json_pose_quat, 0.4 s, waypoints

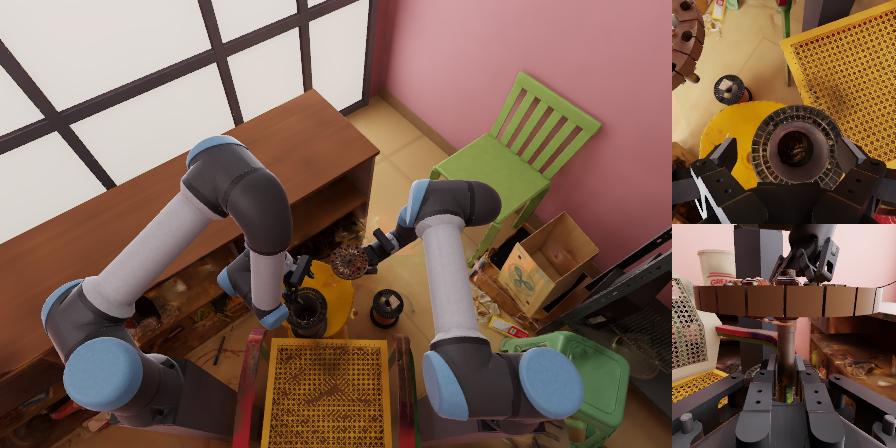R 446 -60 326, -57 82 0, 82 57 -1, 15. L 350 85 376, -12 -41 -91, -94 35 -3, 85. Camera -123 -17 1588, 51 1 -86, 2 -100 0
{"right": {"position": [0.446, -0.060, 0.326], "rotation": [0.629, -0.328, -0.626, -0.325], "gripper": 0.015}, "left": {"position": [0.350, 0.085, 0.376], "rotation": [0.169, 0.555, -0.803, 0.135], "gripper": 0.085}}

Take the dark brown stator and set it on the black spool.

{"right": {"position": [0.446, -0.060, 0.327], "rotation": [0.629, -0.328, -0.625, -0.325], "gripper": 0.000}, "left": {"position": [0.339, 0.099, 0.426], "rotation": [0.200, 0.449, -0.865, 0.102]}}
